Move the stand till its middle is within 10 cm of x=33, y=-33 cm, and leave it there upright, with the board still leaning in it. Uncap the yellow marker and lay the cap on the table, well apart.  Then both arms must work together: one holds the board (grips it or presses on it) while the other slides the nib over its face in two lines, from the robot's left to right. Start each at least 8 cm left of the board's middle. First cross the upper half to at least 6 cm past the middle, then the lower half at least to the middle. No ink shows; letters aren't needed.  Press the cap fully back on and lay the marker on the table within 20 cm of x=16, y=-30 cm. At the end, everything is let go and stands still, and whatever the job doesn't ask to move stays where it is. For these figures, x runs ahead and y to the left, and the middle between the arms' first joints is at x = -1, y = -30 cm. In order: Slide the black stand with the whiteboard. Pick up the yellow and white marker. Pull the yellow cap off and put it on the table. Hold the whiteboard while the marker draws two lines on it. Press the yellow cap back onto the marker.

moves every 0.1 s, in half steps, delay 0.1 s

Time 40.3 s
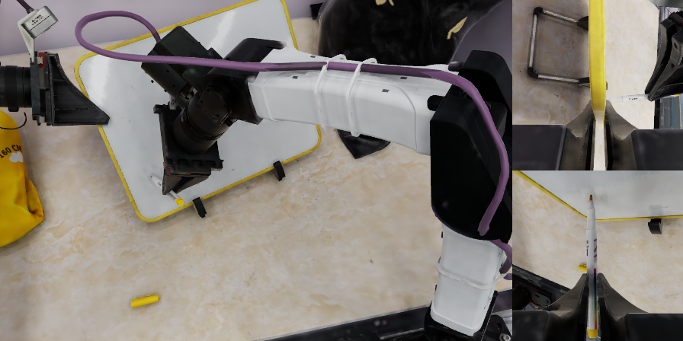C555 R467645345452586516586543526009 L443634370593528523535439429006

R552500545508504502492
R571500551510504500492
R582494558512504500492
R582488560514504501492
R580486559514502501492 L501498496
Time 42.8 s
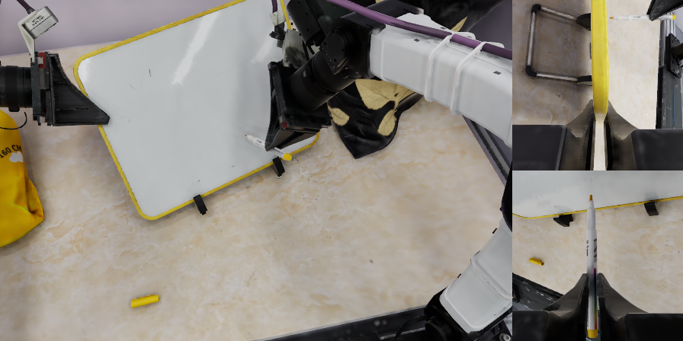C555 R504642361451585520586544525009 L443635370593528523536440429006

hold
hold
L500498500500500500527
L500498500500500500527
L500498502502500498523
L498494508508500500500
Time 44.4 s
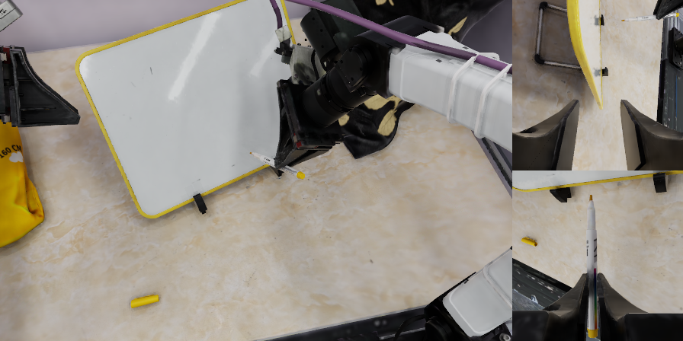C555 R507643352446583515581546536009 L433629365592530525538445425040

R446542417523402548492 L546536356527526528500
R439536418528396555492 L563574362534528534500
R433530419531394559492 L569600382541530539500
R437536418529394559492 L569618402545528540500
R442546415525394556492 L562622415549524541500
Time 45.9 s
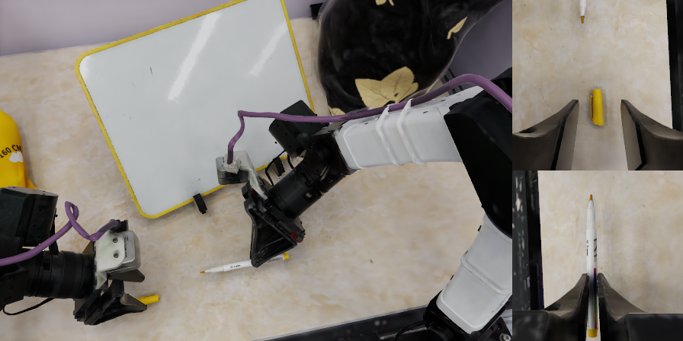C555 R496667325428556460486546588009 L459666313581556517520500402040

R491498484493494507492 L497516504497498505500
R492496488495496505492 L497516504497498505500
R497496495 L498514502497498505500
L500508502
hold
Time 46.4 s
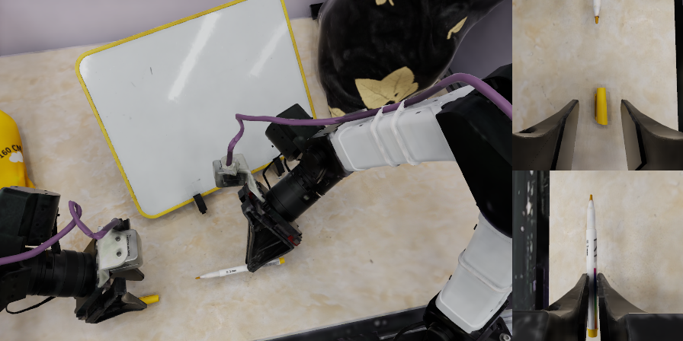C555 R495667323427552456482548586009 L458668314580558517521500402040

hold
hold
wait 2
L500508500
L498518500500498498500
L498532498500496498496
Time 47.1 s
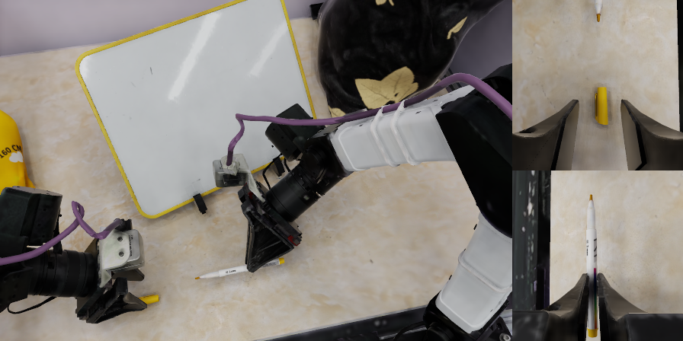C555 R495666323427552455482548586009 L458668314579558518522500402040

L497544495500494498500
L498536498500496498495
L499522506
L502506511506498499500
L501502506
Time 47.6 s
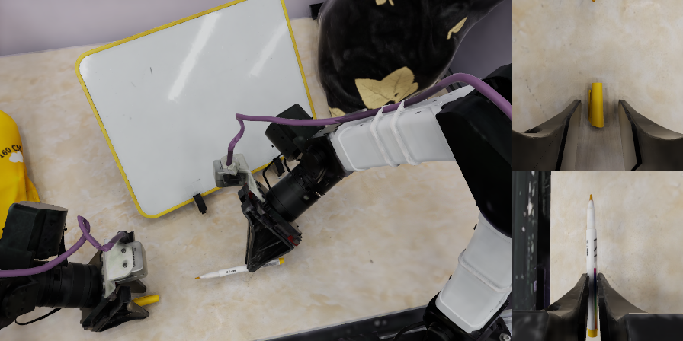C555 R495666323427552455482548586009 L458675313579558518523498403035

hold
hold
hold
L499502496
L498502498
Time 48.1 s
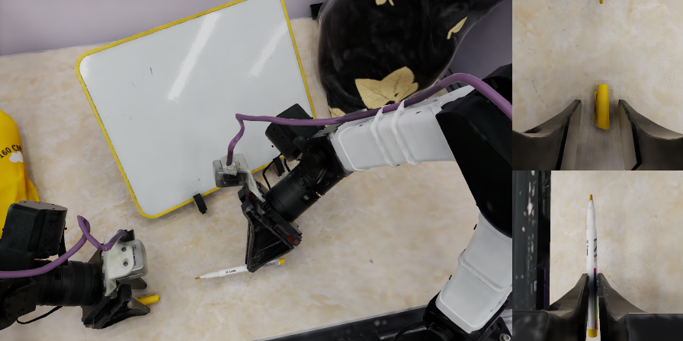C555 R495666323427552455482548586009 L458675314579558520524500403035

hold
hold
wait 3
L498500498498500500465
L498500498498500500465
L499500496498500500479
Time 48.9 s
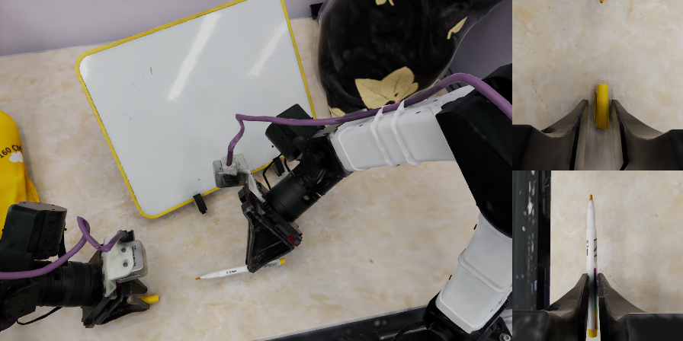C555 R495667323427552455482548586009 L458675314579558520525500403017

L501500496498502500489
L501500496498502500489
L500500498498502500489
L500494498
L503488496
L513474499
L525460505
L545450518503504496490
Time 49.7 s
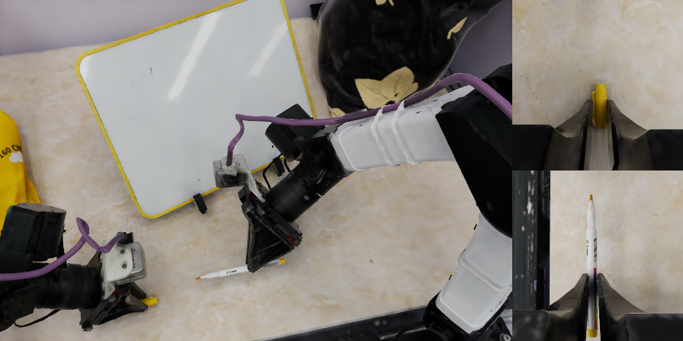C555 R495667323427552456482548586009 L458674312579559518524498403013

L556446528505502497490
L553458531
L547468530
L532480531502494498490
L526482534505492497490
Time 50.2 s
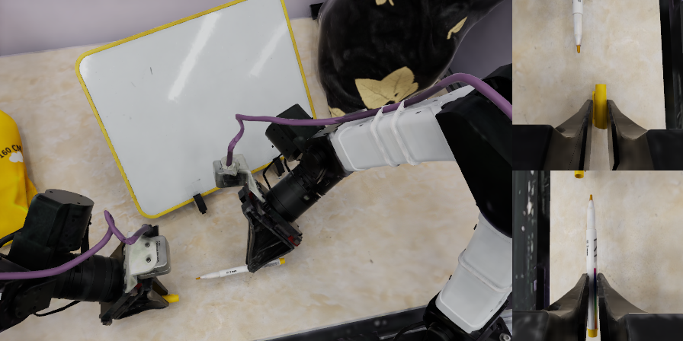C555 R495667323427552456482548586009 L467669311580558513518497402013

L517480536509492496490
L515478536511494496490
L515476536511496496490
L514478533511496496490
L514478533511496496490
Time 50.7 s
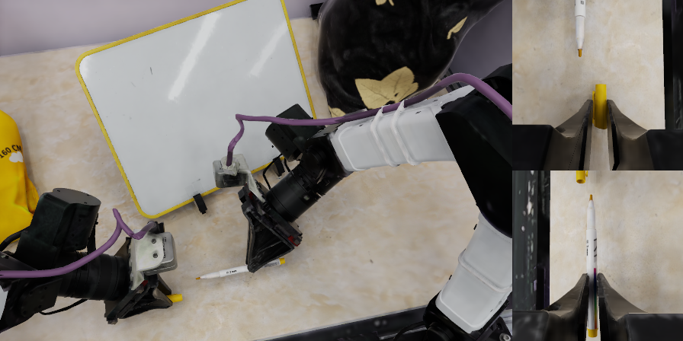C555 R495667323427552456482548586009 L468669312579559514520495402013

L512478531511496496490
L510480529511498496490
L508486520507498497490
L504494509
hold
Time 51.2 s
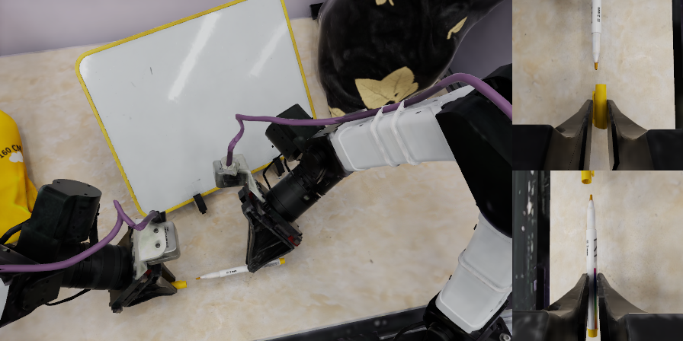C555 R495667323427552456482548586009 L470666316580557518522500402013

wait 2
L502502500
L504502503
L507502506
L509500508
L509500508
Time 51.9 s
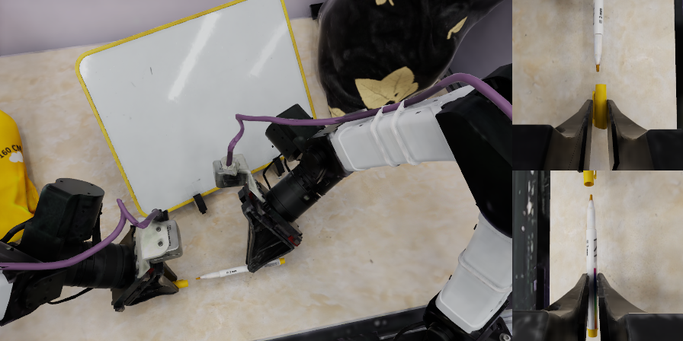C555 R495667323427552456482548586009 L470667316580557517522499402013

L507498506
L505498503
L504498503
hold
hold
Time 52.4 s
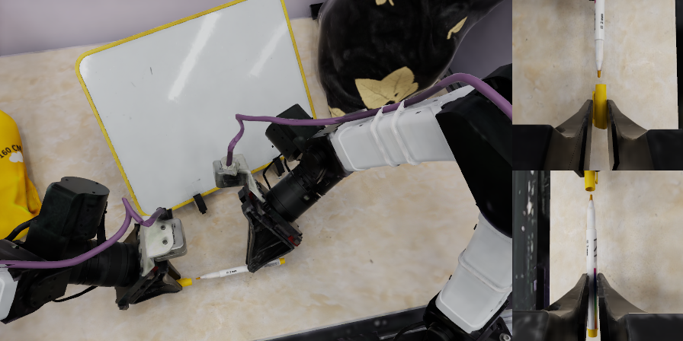C555 R495667323427552456482548586009 L471667317580557517522499402013

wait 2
L502498502502500498490
L503498505504500499490
L505498503506500501490
L507500504506500501490
L510500502507500504490
L510500502507498504490
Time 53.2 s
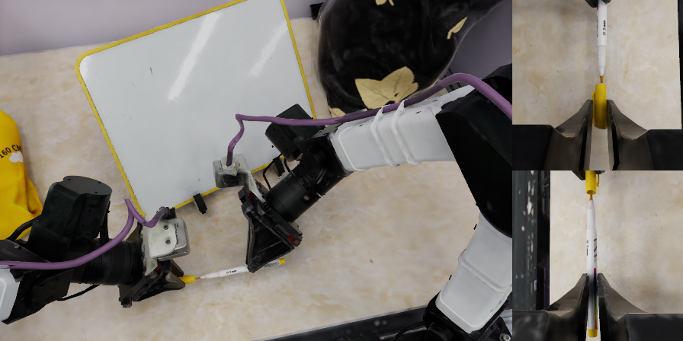C555 R495667323427552456482548586009 L473666318580557519522502402013

L510500502507498504490
L508500500505498503490
hold
hold
hold
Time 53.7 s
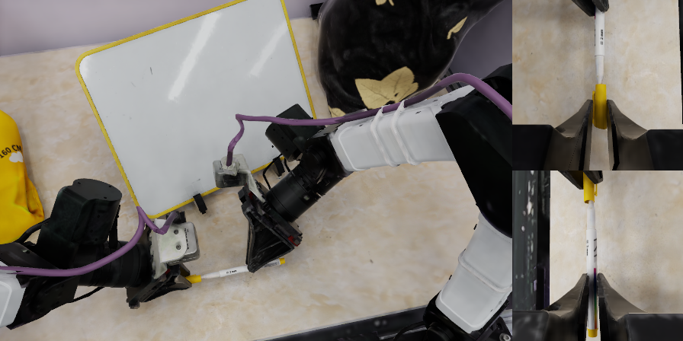C555 R495667323427552456482548586009 L475666318579557521521506402013

hold
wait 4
R496500499 L502500498
R494500499 L504502499
R490498500 L508500502500502498490
R486498499 L512500502
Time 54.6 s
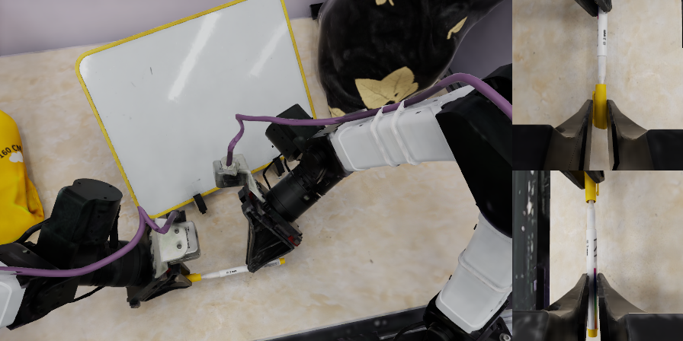C555 R495667323427552456482548586009 L475666318579558522522506403013

R480498498502498502492 L515498505
R476498497 L519498506
R476496499503498505492 L521494508503502496490
R475492503503498507492 L520490512505502497490
R474490505504498509492 L519486516505502495490
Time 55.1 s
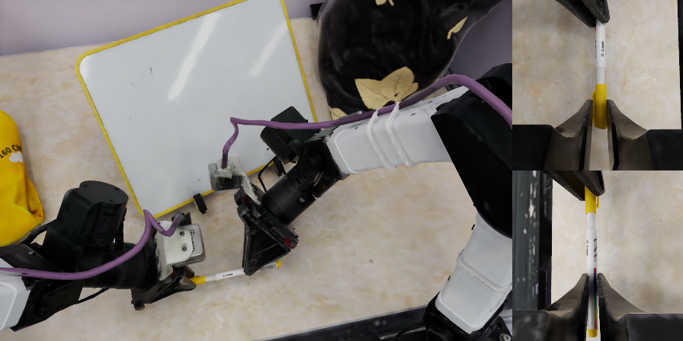C555 R493667322428552454481549585009 L477666318579557521521506402013

R472486507504498509492 L521484517506502493490
R474486507504498509492 L520482514506502493490
R476486505504498509492 L520482514506502493490
R481488504503498507492 L516484511503502495490
R481488504505498507492 L516484511503504495490
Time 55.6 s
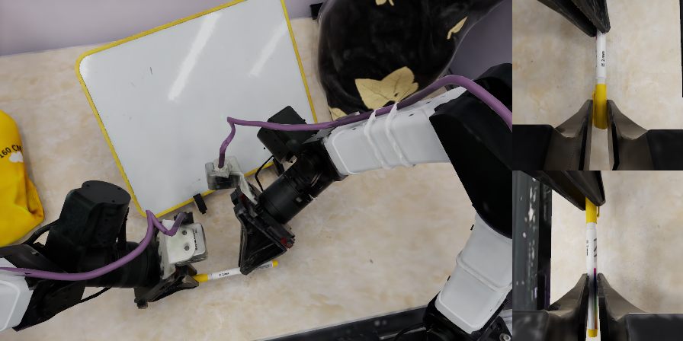C555 R492667322427551455481548585009 L477666318579557522522507403013

R481488504505498507492 L516484511505504495490
R481490504504498509492 L516484511505504495490
R483490505504498509492 L514484511505504495490
R483488505504498509492 L514484509505504495490
R485490503502498509492 L513484509505504495490
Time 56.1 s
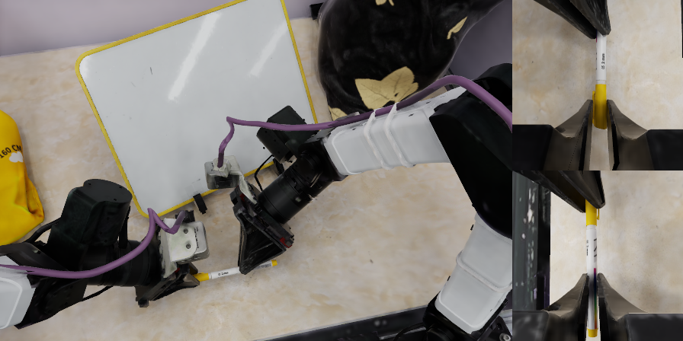C555 R492667322427551455481548586009 L478666319579557522522507403013

R489492502501498506492 L511486504505504495490
R489492502501498506492 L511486504505504495490
R489492502503498507492 L511486504505504495490
R489490502503498507492 L511486504505504495490
R491492502503498507492 L509486504505504495490
R489490502503498507492 L509486504505504495490
R489492502503498507492 L511486504505504495490
R489492502503498507492 L511486504505502495490
R489492502503496507492 L509486504505502495490
R491490502503496507492 L509486504505502495490
R493496503501498504492 L505492503503502496490
R498500502500500500492 L502496500500500498490
R500502500 L500500500500500500490
R504504501499500496492 L496504497498500502490
R504504501 L498502498
R504504499 L498502498
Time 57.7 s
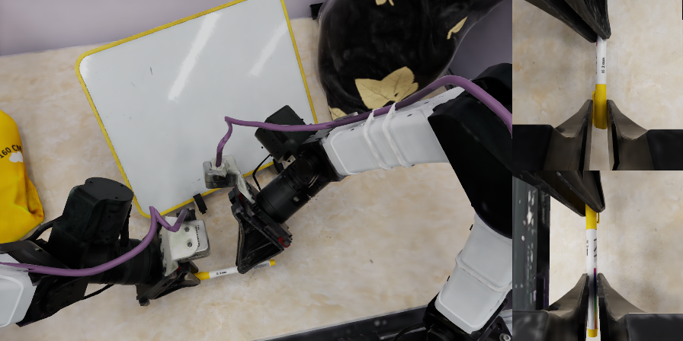C555 R491667322427551455482548586009 L478666319579557522522506403013

R504504499 L498502498
R504504499
R504504499
R504504499
R504502499
R504502499
R504502499
R504504499
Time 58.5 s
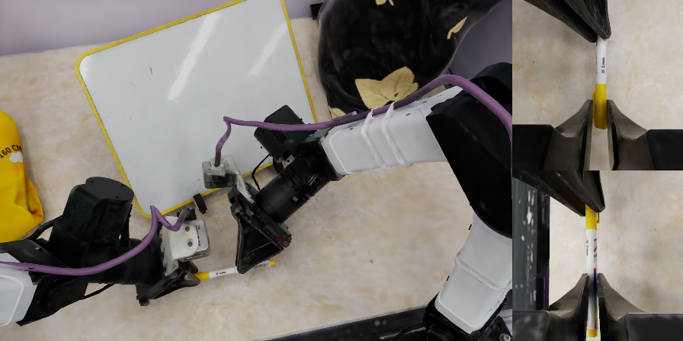C555 R491667322427552455482549586009 L478666319579558522522506403013

R504504499
R504504499
R504504499
R504504499 L498502498500500500514
R504504499 L498502498500500500512
R504502499 L498502498500500500511
R506504501 L493510496
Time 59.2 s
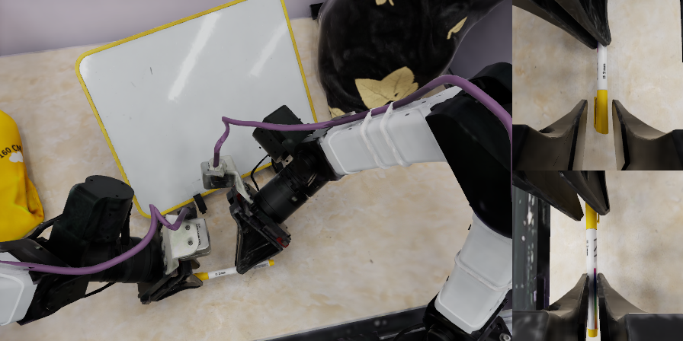C555 R491667322427552455481549585009 L479665320580556521521507402023

R506504501 L487516493495496505500
R506504501 L485516493494496507500
R506502501 L477514491494496507505
R506502501 L472510488494496507505
R506504501 L446494483495498505515
R506502501 L422480480497496505512
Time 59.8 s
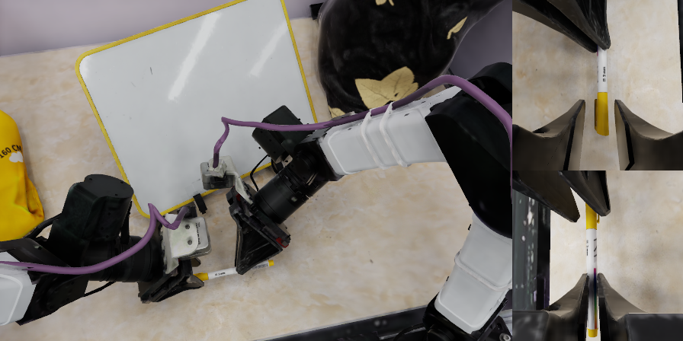C555 R491667322427552455481548585009 L479664319581555521521507402030

R506506499506502499492 L396458470495498505518
R509508498512502500492 L383448453491502506511
R511514498525502505492 L377444442486506507515
R512514500541500510492 L384434439484508507509
R509512508556500516492 L412450439482512507509
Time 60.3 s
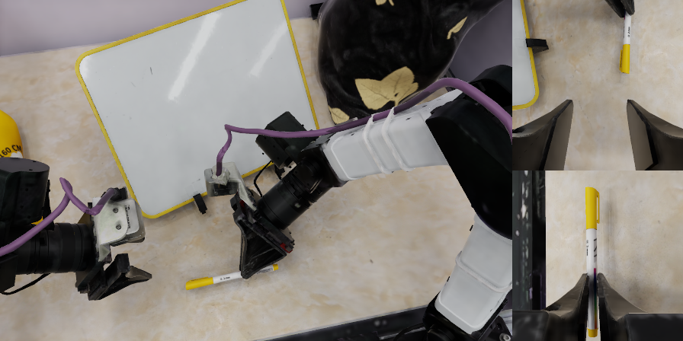C555 R493670321428555457483546587009 L459650320579554530528513405054

R502510511567498520492 L438470434479514504500
R497512514567498520492 L472498437477516501500
R496514518563498519492 L488508449480512500500
R489512524550500516492 L500510461484510499500
R487510526538502514492 L499506473488506498500
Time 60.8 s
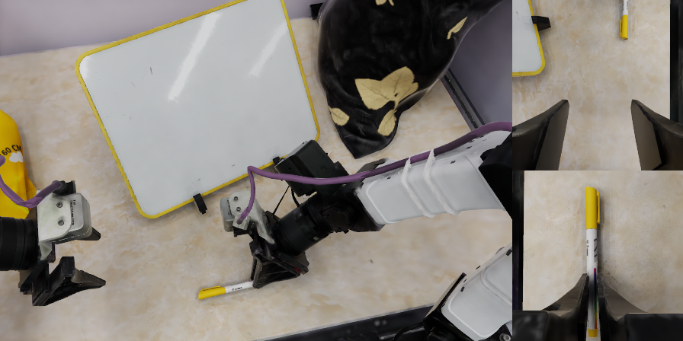C555 R497674319425561473479516596009 L449643315578557525523510403060

R485504523526502512492 L500502482491504496500
R490504516519502508492 L499502485491502496500
R494504511513502505492 L500500490493500496500
R497504505510502502492 L500500492
R498504502506502501492 L501498496
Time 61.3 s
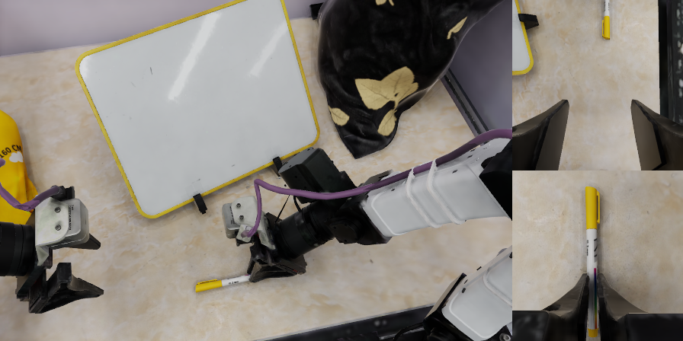C555 R495675322422560480478504598009 L449644313579558521521506403060

R498504500
R498504498
hold
hold
R502504498
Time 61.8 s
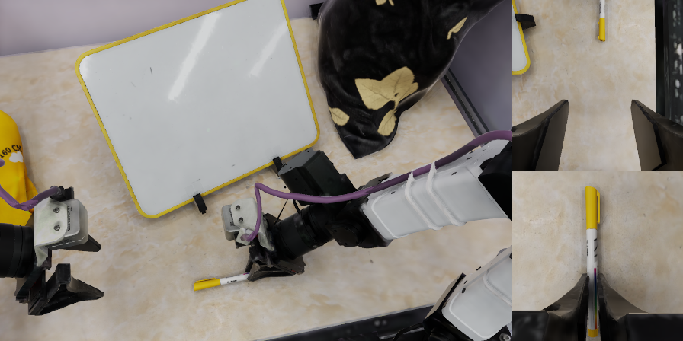C555 R495675322421559482478501598009 L449644312579557520521505402060

R504504499
R504502499
R504502499
R504502499
R504504499
R504502499498500498514
R505502497498500498510
R504502499498500498508
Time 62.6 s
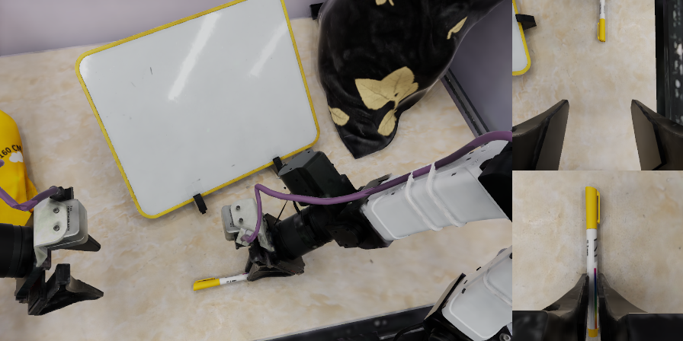C555 R495675322421559482478500598014 L449644312579557521521505402060

R504504499
R504502499
R504502499
R504496499
R502490498
R509468504498500498514
R514444509500500500514
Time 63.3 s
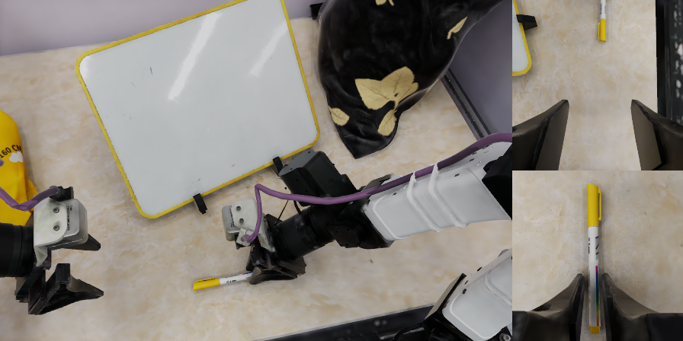C555 R496675322422560482479501598020 L449644312579557521521506403060

R531406527502498502523
R539372547504498509514
R550354553504494511520
R558358536500488510512
R549392510494484507512
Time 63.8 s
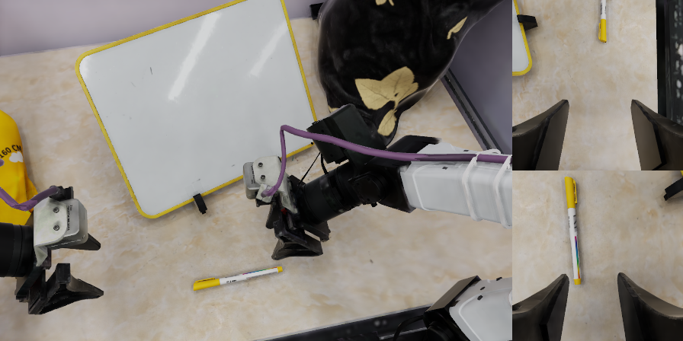C555 R504658331423563489486499599051 L449644312579557521522506403060

R537418491493482507505
R516448481494482509500
R500460482498484512500
R487468491501488515500
R482466500503490517500
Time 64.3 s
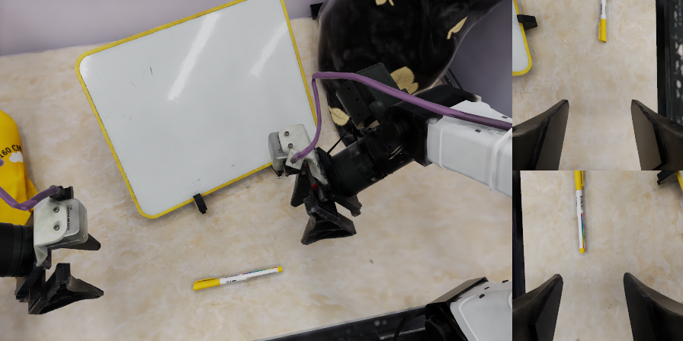C555 R513650331426565483482505598059 L449644312579557521522506403060

R478464506504492519500
R476464509506494520500
R478468510505494517500
R484478507503496513500
R489486506504498509500
